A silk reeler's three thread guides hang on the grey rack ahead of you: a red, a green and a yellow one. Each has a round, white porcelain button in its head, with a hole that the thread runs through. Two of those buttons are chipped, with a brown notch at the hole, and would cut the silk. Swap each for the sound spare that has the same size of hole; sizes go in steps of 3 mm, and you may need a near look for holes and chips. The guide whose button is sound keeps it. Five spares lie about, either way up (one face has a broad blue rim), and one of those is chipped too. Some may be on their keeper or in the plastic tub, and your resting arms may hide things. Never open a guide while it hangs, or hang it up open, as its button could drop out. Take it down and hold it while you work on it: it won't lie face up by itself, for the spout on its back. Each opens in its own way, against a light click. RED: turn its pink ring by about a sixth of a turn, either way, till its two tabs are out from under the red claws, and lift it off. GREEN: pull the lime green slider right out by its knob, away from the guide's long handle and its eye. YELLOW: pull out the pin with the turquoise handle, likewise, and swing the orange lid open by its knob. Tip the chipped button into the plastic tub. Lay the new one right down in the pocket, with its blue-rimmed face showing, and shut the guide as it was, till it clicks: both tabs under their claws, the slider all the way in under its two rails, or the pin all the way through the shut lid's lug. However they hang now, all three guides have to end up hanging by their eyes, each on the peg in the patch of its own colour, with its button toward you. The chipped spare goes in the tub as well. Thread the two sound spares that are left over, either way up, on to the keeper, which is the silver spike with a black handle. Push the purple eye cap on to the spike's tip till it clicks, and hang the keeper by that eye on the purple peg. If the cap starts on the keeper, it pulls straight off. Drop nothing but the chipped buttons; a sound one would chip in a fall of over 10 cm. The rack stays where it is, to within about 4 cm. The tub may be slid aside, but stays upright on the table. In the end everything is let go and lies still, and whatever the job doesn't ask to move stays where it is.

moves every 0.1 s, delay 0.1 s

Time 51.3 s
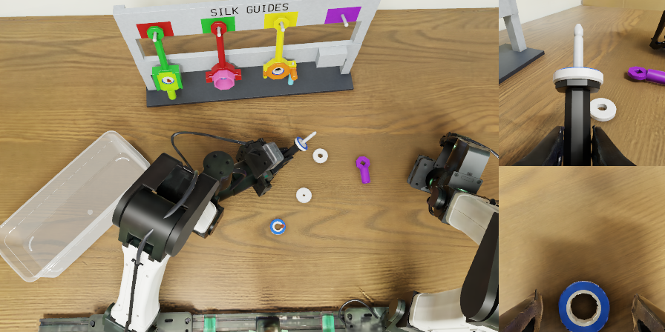C572 R601723323521582554593500464057 L520712329585519549549502413015

hold
hold
R499500500501500500460
R499500500501500500460
R499500500500500500464
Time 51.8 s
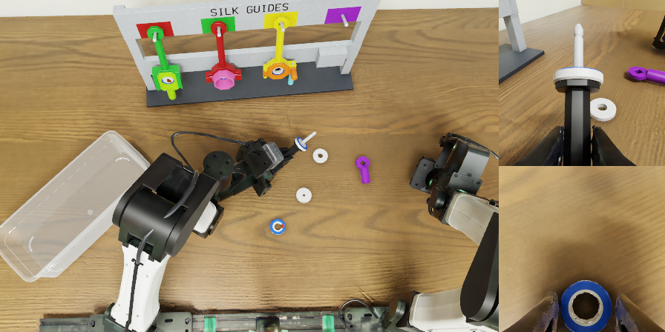C572 R601723323521581555593500464033 L520712329585519549549502413015

R499500500500500500468
R500500500500500500468
R500500500500500500468
R500491500
R500482500
